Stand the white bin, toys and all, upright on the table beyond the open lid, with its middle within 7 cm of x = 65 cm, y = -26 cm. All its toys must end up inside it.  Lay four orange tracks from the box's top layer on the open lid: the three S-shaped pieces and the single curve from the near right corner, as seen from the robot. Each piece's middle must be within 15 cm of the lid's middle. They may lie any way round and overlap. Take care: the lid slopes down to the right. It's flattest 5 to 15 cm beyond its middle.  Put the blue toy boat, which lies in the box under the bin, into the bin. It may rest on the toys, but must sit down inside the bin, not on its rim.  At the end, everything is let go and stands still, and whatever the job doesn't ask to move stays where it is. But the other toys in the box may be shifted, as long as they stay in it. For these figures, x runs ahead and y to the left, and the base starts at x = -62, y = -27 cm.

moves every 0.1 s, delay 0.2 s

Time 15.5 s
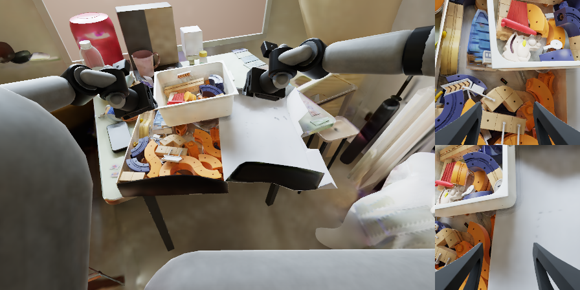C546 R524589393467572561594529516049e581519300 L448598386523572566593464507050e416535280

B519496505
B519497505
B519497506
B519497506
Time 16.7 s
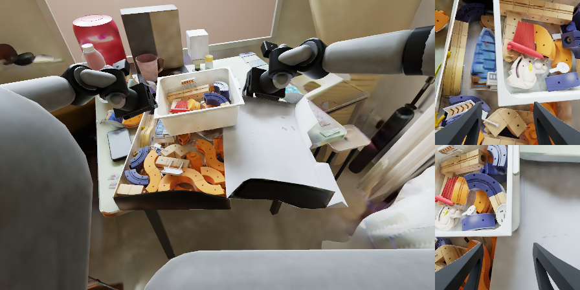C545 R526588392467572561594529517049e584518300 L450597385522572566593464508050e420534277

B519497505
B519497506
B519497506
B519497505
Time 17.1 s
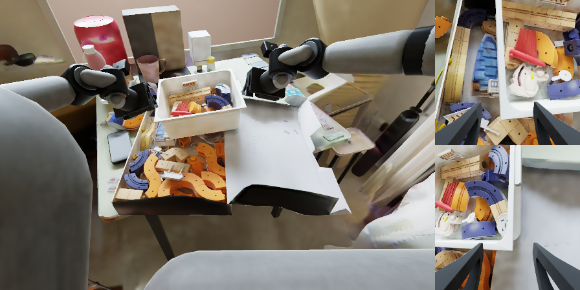C546 R528589394467572561594529516049e584518301 L451597387523572566593464507050e420534280

B519497505
B519497505
B519497506
B519497506
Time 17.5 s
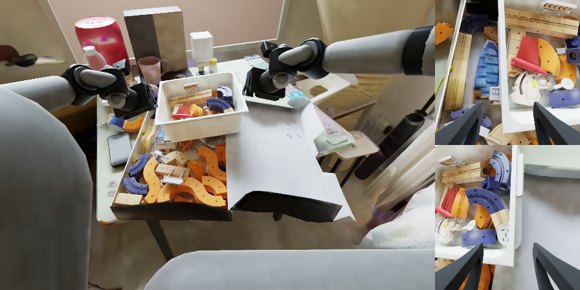C546 R524593396467572561594529517049e581522304 L448601390523572566593464507050e417538283

B519497505
B519497505
B519497505
B520497505
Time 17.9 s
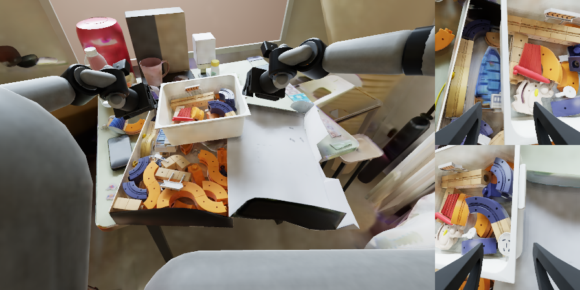C546 R525589394467572561594529517049e582519302 L449598387522572566593464508050e418535280

B520497506
B520497506
B519497506
B519498505
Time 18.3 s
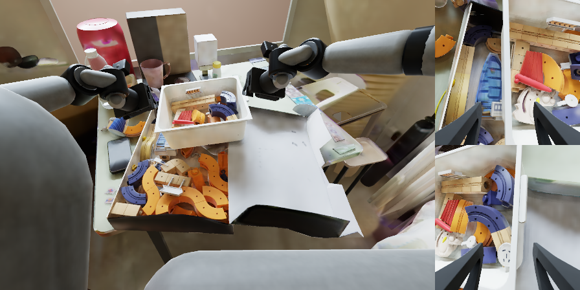C545 R526587395467572561594529516049e582517302 L449596388523572566593464507050e418533281

B514499503
B509499502
B505500501
hold
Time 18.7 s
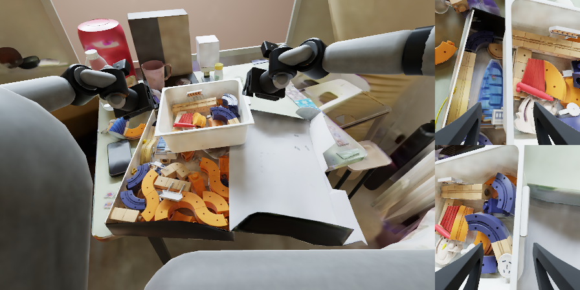C546 R528592396467572561594529517049e586521303 L452600388522572566593464508050e421537281

hold
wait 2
R501509506500502498500 L504508507
R501519513500504496500 L508517514
R498527516499504495500 L511524519
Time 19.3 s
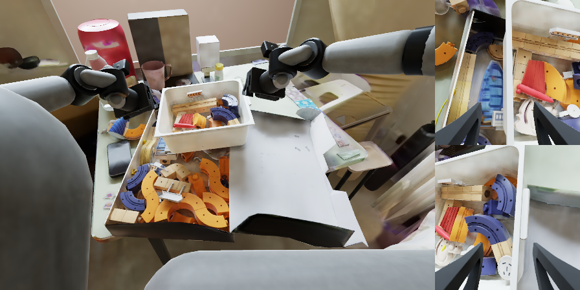C546 R528592396467572561594529517049e585522304 L452600388522572566593464508050e422538281

R493524515499503496500 L512524519e518510522
R493519509499502497500 L509515513e515501516
R494517506 L507510511
R494513508 L507508512
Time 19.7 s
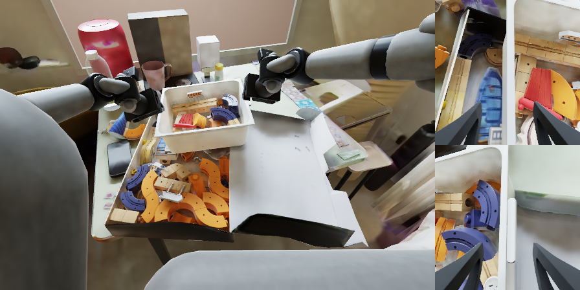C546 R529601402476574563597522510049e576526308 L455611395522572566593464509050e427543288

R496513508 L505510511
R494509504 L504506507
R494507503 L503506504e509495508
R494507503 L502506504e510493508
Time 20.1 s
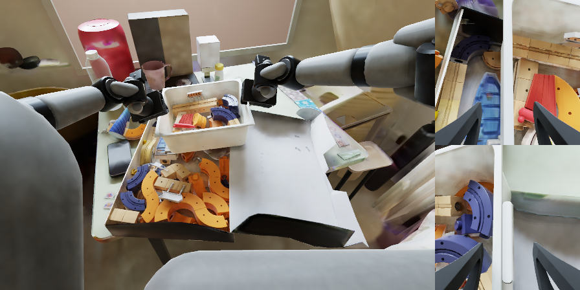C546 R529606406478574563597522508049e571529310 L457613399522571567593464508050e431544292

R495507503 L502504506
R494507502 L505502507
R494507502 L503504505
R496506501 L502503504
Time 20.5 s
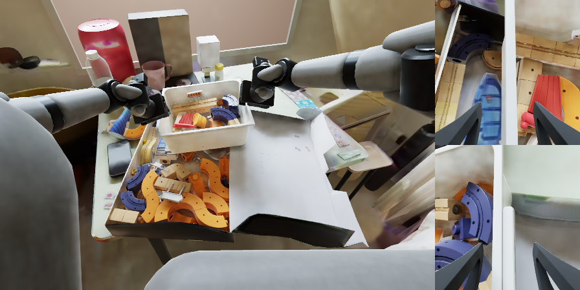C546 R528608408478574563597522508049e569531311 L458616400522572566593464508050e434544295

R496506500 L501502504e508495506
R496504500499498500460 L501502502499501500460e507494505
R497502499499498500460 L501499501499501500460
R497501498499499500465 L502498501500501500465
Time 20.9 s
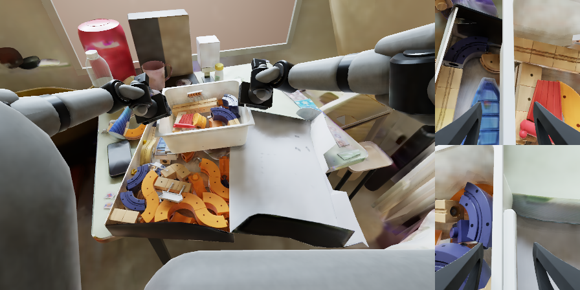C546 R527609409478574563597522509035e567533311 L457618402522572566593464508035e435544296

R499501498499499500480 L500498501500500500486
R499501498499499500480 L499499500500499500492
R499501498499499500480 L499499500500499500492
R499501498 L500499500500500500492
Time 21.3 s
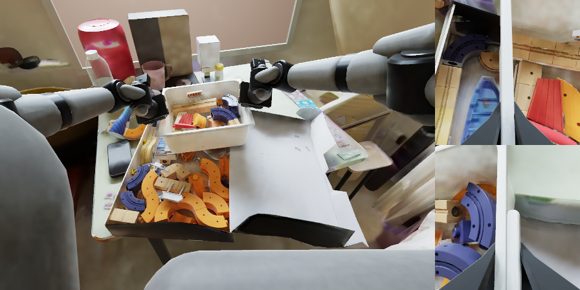C546 R527609409477574563597522509020e567533311 L458617402523572565593464507009e436543297

R499501498
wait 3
R499495499 L500494500
R499489499 L500488500
R499481499 L500478501
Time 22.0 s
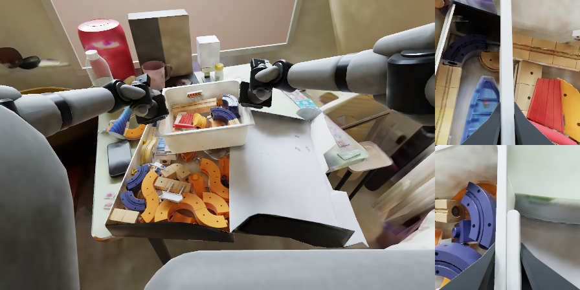C546 R526609409477575562597522509020e567532311 L458618402523572565593464507009e436543296

R500476501501500501490 L500469503501500501492
R502467503501501502490 L502458506502500502492
R503465503501501503490 L504454506502500503492e503470498
R515469502501502503490 L516458508503501503492e509472502
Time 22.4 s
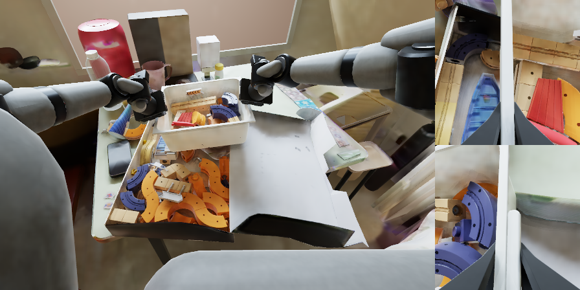C546 R526604408475575561597524511020e569529310 L458611401521574563594466508009e436539296

R526474501502504503490 L526461511503503502492
R522483501501504501490e520494494 L521475509503503501492
R525489501501504501490e520498494 L524483509502503501492
R532492501501504502490 L531487509502503501492e518490510
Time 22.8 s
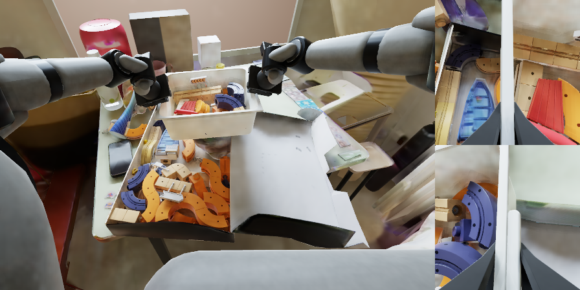C546 R533595407474574562596527508020e575525308 L464600402520575563595469506009e439532297

R530494501501504501490 L530488508502503501492e518489509
R526493501502504501490 L528483510503503500492
R525493500502504501490 L526487508502503501492
R524493500501504502490 L524486508502503501492
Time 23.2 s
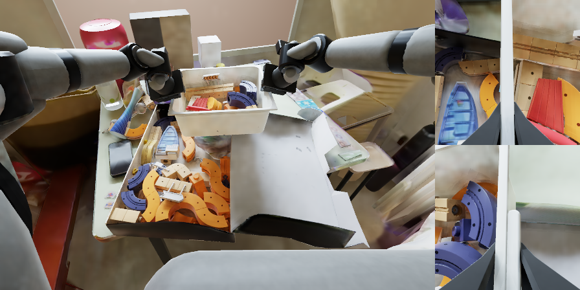C546 R543595407476574562596527505020e581524306 L474599404522575563595470502009e443530300

R519493501501503502490 L520486508502502501492
R515492502502503501490 L516486508e515488505
R513492502502502501490 L514487507502502500492e515487504
R510492502 L513485508503502499492
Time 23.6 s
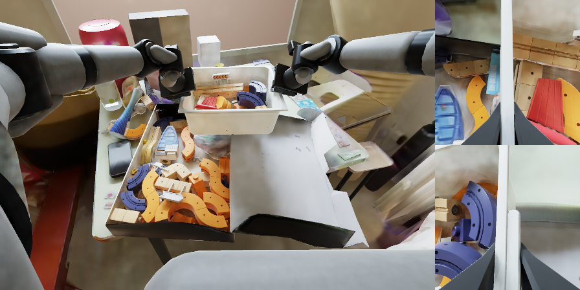C546 R550595406477574563596529502020e585524304 L481598405522576562596472501009e447530302

R509492503502502501490 L511488506503502500492
R508492502e508500497 L509489506
R509493502e508501497 L510489505
R509492503 L510490506
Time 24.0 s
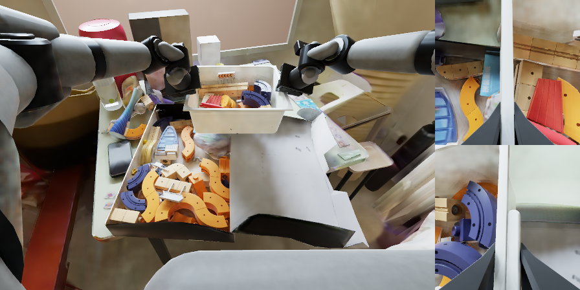C546 R554594406477574564596530501020e587523303 L485597406523575562596472499009e451528304

R506494502 L508491505e510491502
R503493503 L505491504e508491501
R500493503 L503487506
R500493503 L502491504
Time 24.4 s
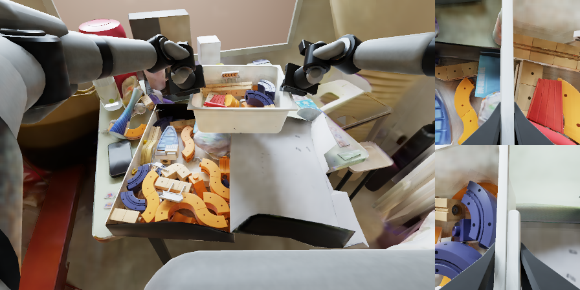C546 R556594406477574564595530500020e589524302 L487597406522575562596473498009e453527304

R500493503 L501491504
R500493503 L501491504
R500494502 L502492504
R500496501 L502494503
R500498500 L501495503
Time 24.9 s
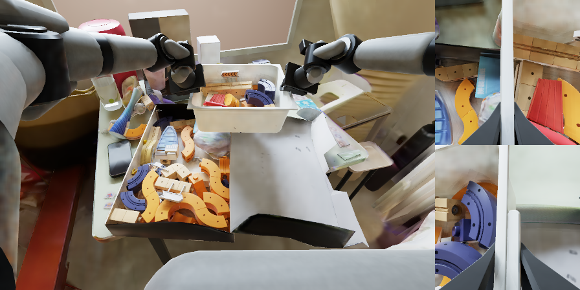C546 R556594406477573564595530500020e589524302 L487596407522575562596473498009e453526304

L501495502
L501496501
L501497501
L501498501
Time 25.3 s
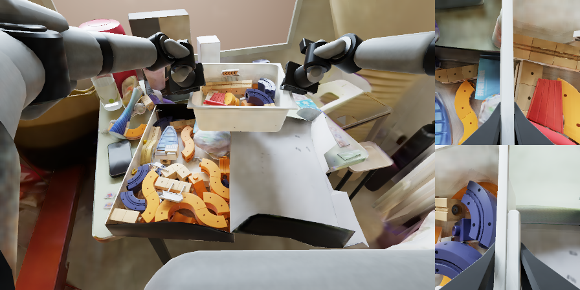C546 R556593406477573565595530500020e589523303 L487595407523575563596473498009e454526304

L501498501
L501498501
L501498501
L501498501
L501498500
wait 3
B504496501
B506491503
B509487504
B510484505
B510484505
B510484506
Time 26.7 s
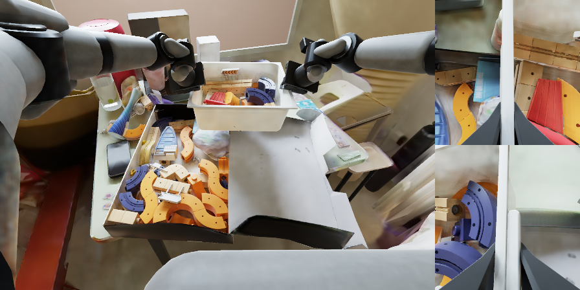C546 R557593407477573565595530500020e590523303 L488595408522574563596473498009e454526305

B510484506
B510483505
B510483505
B510483505
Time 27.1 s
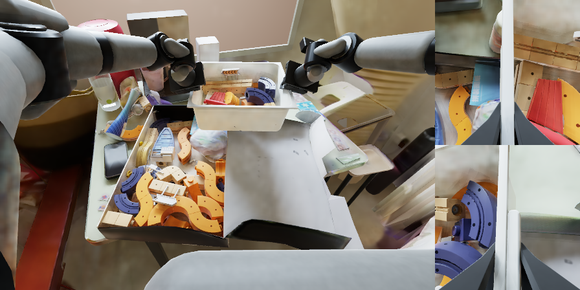C546 R555592403477573565595530499020e587523298 L486594404523574563596473497009e452525301

B510483505
B510483505
B510483506
B510484506
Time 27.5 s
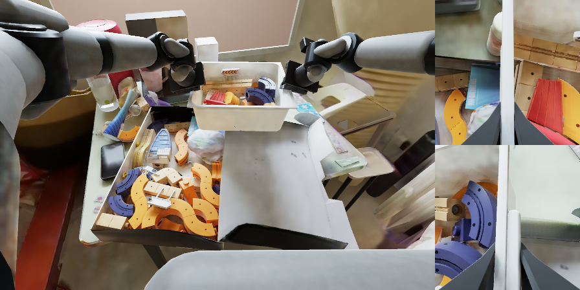C546 R558589404477572565595530500020e591520300 L489591405522574563596473498009e456523302

B510484506
B510484506
B510483505
B511483505
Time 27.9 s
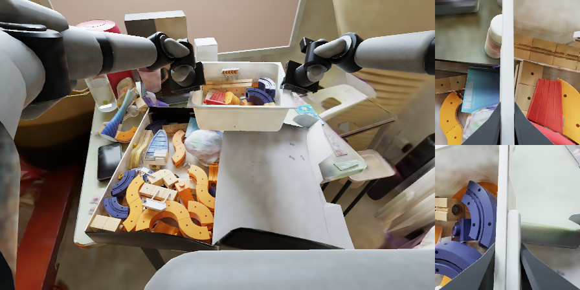C546 R556591405478572565595530499020e587521300 L487593407524574563596472496009e452524304

B511483505
B511483505
B510483505
B510483506
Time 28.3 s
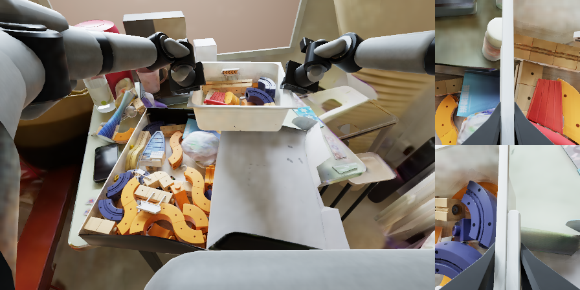C545 R554592402478572565595530499020e586522298 L485594404524574563596472497009e450525301

B510484506
B510484506
B510484505
B510483505
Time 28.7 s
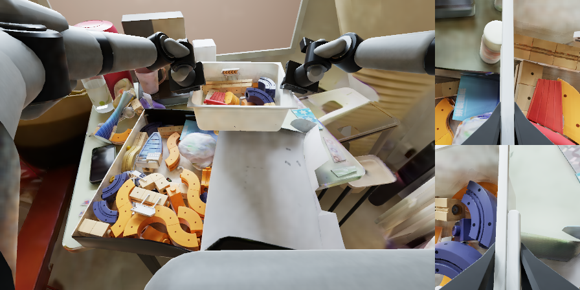C546 R555590404477572565595530501020e588520300 L486592404522574563596472498009e453523301

B510483505
B510483505
B510483506
B510483506
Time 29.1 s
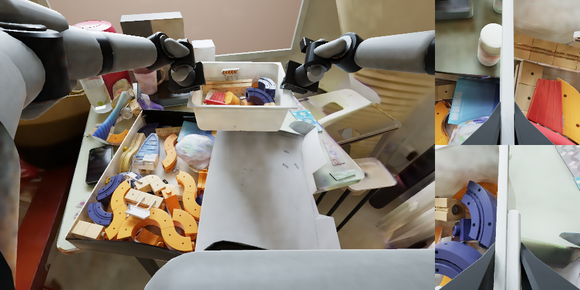C546 R555591403477572565595530499020e588522298 L486593404523574563596472497009e452524301

B510483506
B510483505
B510484505
B510484505
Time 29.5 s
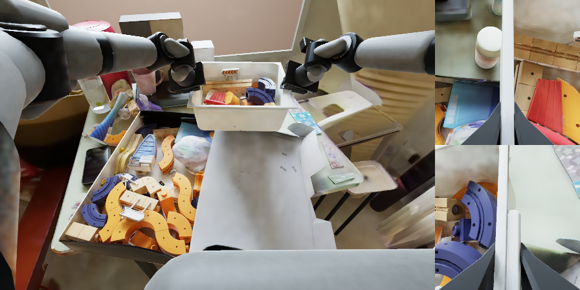C546 R554588401478572565595530499020e585519297 L485590403524574563596472496009e450521301

B510484505
B510483506
B510483506
B510483505
